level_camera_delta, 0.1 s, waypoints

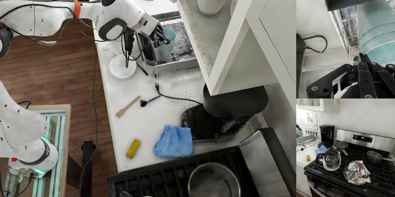R 80 909 743, 63 78 8, -3 -8 100, 2. Camera 1136, 0 89 45, 100 0 0

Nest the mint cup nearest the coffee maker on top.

R503501508504496499498
